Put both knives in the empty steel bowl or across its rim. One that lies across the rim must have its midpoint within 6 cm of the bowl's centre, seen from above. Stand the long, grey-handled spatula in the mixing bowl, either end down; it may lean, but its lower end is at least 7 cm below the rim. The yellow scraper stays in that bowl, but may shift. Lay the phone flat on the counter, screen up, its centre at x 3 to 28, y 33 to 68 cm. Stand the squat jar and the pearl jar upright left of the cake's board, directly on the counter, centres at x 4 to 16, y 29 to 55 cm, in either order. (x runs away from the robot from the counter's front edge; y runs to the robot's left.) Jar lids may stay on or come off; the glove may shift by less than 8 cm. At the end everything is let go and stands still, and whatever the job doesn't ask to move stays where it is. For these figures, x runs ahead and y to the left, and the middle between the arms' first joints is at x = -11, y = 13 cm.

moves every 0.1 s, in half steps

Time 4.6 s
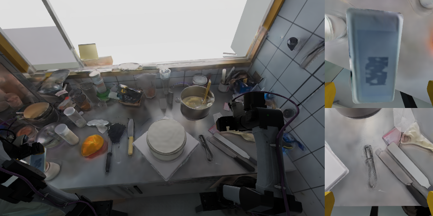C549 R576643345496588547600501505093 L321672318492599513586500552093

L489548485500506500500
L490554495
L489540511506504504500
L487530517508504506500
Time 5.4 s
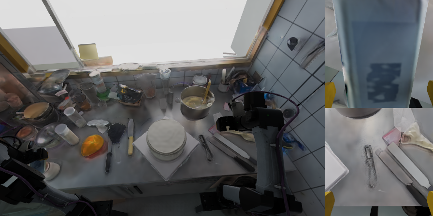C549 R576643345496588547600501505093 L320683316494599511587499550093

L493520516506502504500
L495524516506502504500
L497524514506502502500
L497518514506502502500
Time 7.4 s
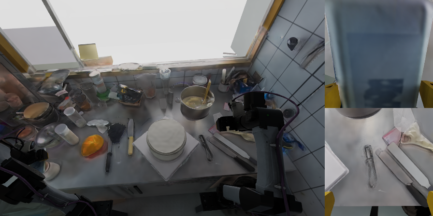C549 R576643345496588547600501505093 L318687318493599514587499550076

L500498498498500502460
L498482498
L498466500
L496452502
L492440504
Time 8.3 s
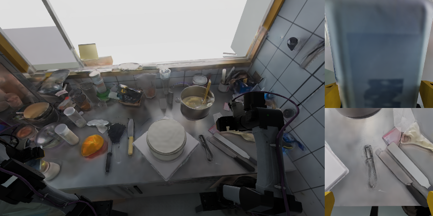C549 R576643345496588547600501505093 L318680318492599515587500550076

L498494500
L496492500
L496492500
L496492500
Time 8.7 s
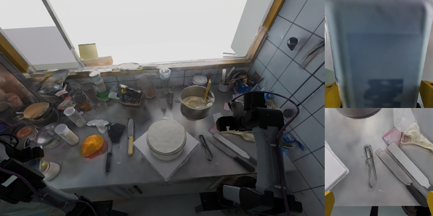C549 R576643345496588547600501505093 L318679318492599514587499550076

L498496500
hold
hold
hold
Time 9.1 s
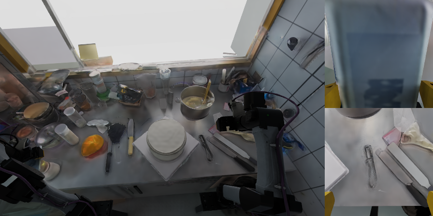C549 R576643345496588547600501505093 L317679318492599514587500550076

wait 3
L514498499502490500490
L528496496502480500490
L551492489500466500490
L569486482502454500490
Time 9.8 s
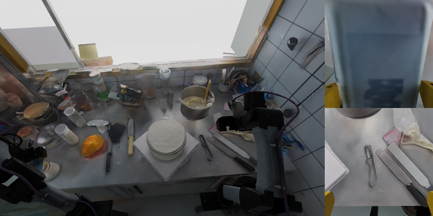C549 R576643345496588547600501505093 L322681318495599510583499556076

L575470480504444506490
L571466480506438508490
L567472480506436508490
L563482480504434506490
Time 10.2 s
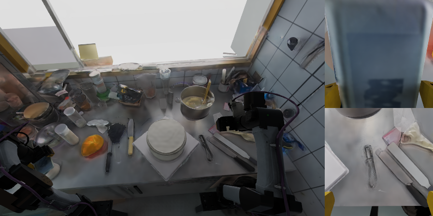C549 R576643345496588547600501505093 L335677316491599509567499574076

L559488477502432506490
L557488477502432506490
L570488472502438506490
L580488468502444504490
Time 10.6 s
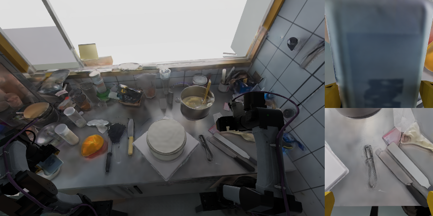C549 R576643345496588547600501505093 L344675315487599506546500589076

L572490468502456504490
L570512466500452502490
L568536464498446502490
L552538469498454502490
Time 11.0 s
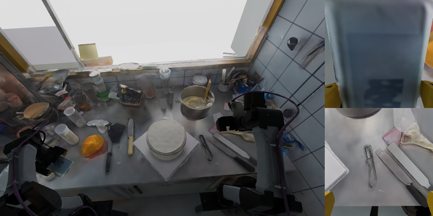C549 R576643345496588547600501505093 L357677312487599503529501596076

L531550478500460504490
L513560485504464508490
L511572487504470508490
L504578494506478508490
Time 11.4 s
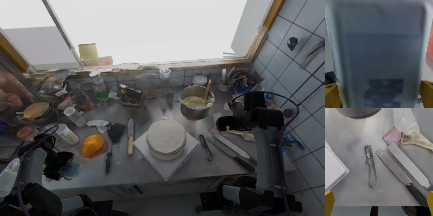C549 R576643345496588547600501505093 L362688309489599497516505599076

L494578504507484510490
L488570507509488513490
L485574509509492513490
L483578509507494512490
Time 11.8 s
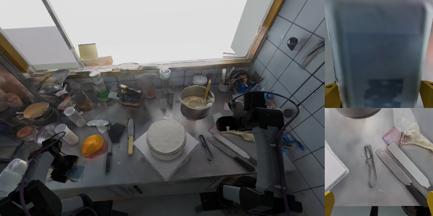C549 R576643345496588547600501505093 L363699309488599498513503599076

L486580507505494510490
L486574505504494508490
L486560507506494508490
L486550507506494508490
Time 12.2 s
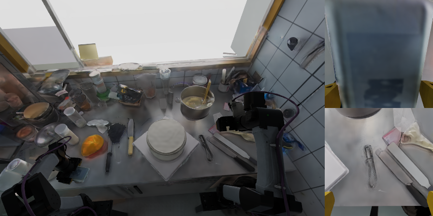C549 R576643345496588547600501505093 L362709310487599499512503599076

L488542503506494508490
L490538499504496508490
L492530496502496506490
L494526494502496506490
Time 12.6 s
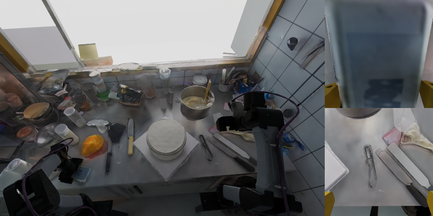C549 R576643345496588547600501505093 L361713311486599500512501599076

L494526492500496506490
L497530488500496504490
L497532488498496504490
L497528488498496504490
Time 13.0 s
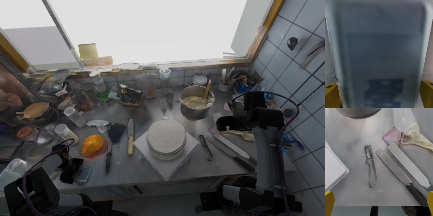C549 R576643345496588547600501505093 L361716311486599501512501599076

L497522488500496504490
L497516488500496504490
L499514486500496504490
L499512486498496504490
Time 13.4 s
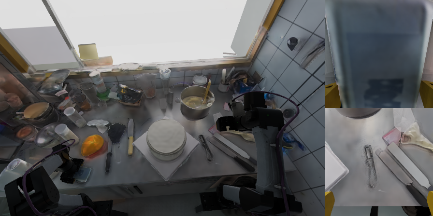C549 R576643345496588547600501505093 L361717311485599501512501599076

L499512486498496504490
L499508488498496504490
L496504494
L496502496
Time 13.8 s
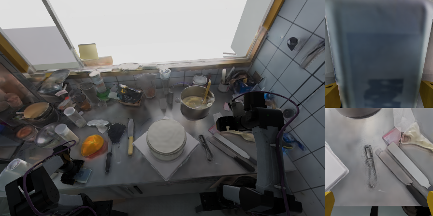C549 R576643345496588547600501505093 L361718310484599500511502599076

L500500496
hold
hold
hold
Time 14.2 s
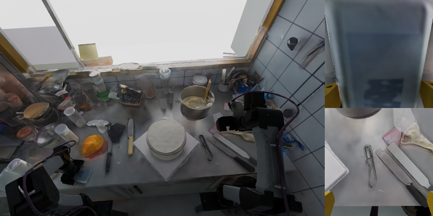C549 R576643345496588547600501505093 L361718310484599500510501599076

hold
hold
hold
hold
L500500498500500500517
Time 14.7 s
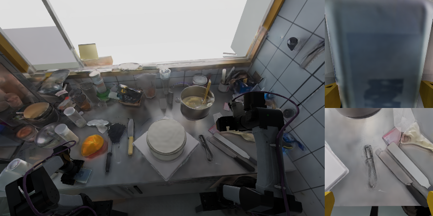C549 R576643345496588547600501505093 L361718310484599500510501599076

L498500498500500500517
L500500498498500500516
hold
L502498504
L500498504
L500474506
L497450510
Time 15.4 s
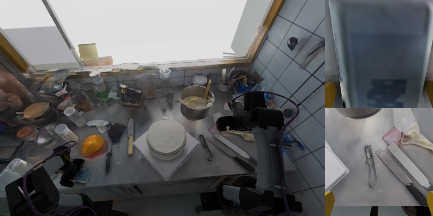C549 R576643345496588547600501505093 L361718309483599499510502599092

L493416514504502502500
L491392518504506504500
L484384533504512508500
L481386545499518512500
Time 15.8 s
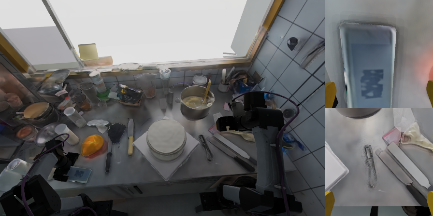C549 R576643345496588547600501505093 L357702315478597506511497599092

L483414545497534510500
L488440537496546508500
L488464531494554504500
L488468537494558502500
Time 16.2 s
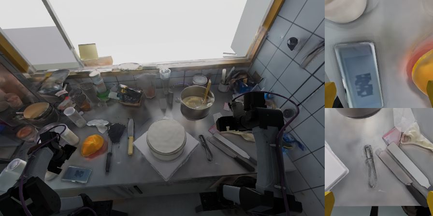C549 R576643345496588547600501505093 L354692322473596511529497596092

L481462553500560502500
L480456565504562502500
L478456569506564500500
L478456571506564500500
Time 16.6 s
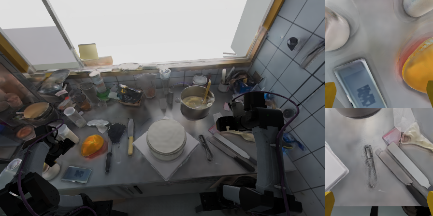C549 R576643345496588547600501505093 L349685330473594519554499584092

L480460569506564498500
L482462567506564498500
L486466563506566498500
L489468561508566498500
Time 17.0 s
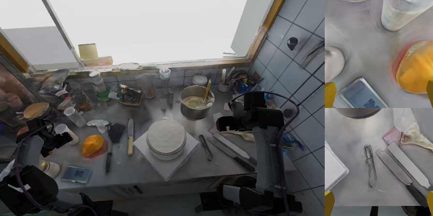C549 R576643345496588547600501505093 L344679340476593527575499567092

L486468565508566498500
L484468569508566498500
L482466579508564498500
L484468577508558498500
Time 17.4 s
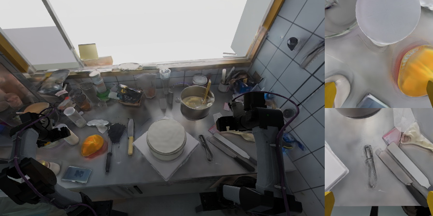C549 R576643345496588547600501505093 L340673350482592535590500544092

L488472567508550496500
L493480556506544496500
L495488546504540494500
L498492540504536494500
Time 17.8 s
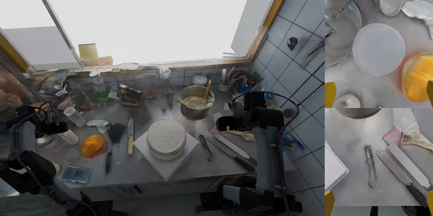C549 R576643345496588547600501505093 L336670358487591539596502527092

L500496534504532492500
L500498528504526492500
L503498524504520492500
L503498524506520492500
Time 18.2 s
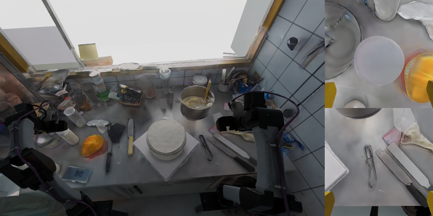C549 R576643345496588547600501505093 L335669361490591540598503518092

L503498524506520492500
L500498528506520492500
L500500528506520492500
L503502522507516490500
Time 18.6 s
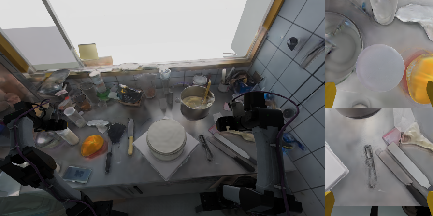C549 R576643345496588547600501505093 L334668363491591541599504512092

L505504516505514490500
L505504512505510490500
L505502512507508490500
L505504512507508490500
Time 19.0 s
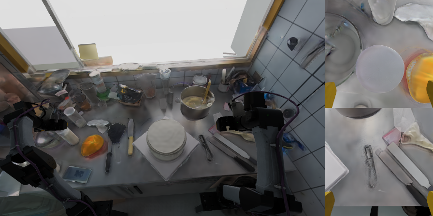C549 R576643345496588547600501505093 L334668363493591541599503510092

L505504512507508490500
L505504512504506492500
L505502510504504494500
L506500506
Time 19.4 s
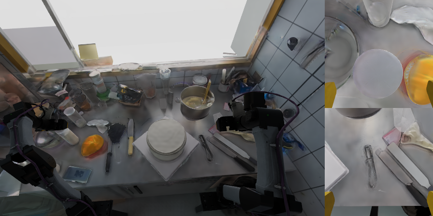C549 R576643345496588547600501505093 L335669365497590543600500508092

L504496502
hold
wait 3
L492516504
L485534509
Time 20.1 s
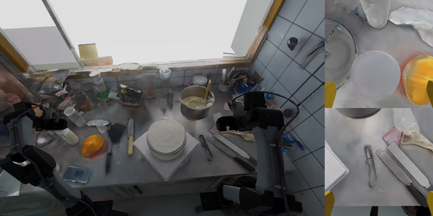C549 R576643345496588547600501505093 L335669365498590544600499507092

L485552511
L487566513
L489560513
L489548515
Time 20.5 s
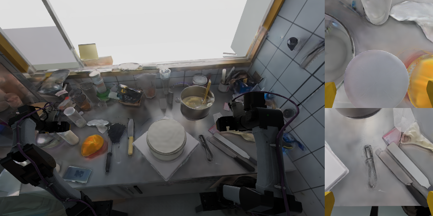C549 R576643345496588547600501505093 L334676365499590543600498508092

L489540515
L491540514
L495536512
L495532512
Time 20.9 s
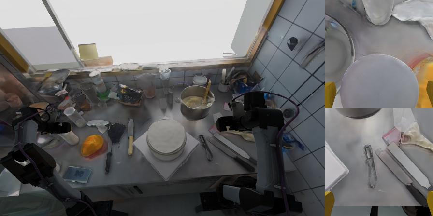C549 R576643345496588547600501505093 L334680366498590543600498508092

L495532512
L497534512
L497534510
L500530508
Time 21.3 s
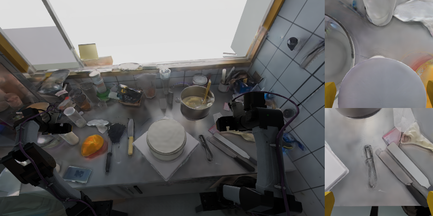C549 R576643345496588547600501505093 L333682367498590544600499508092

L500526508
L500522508
L500520508
L502522506
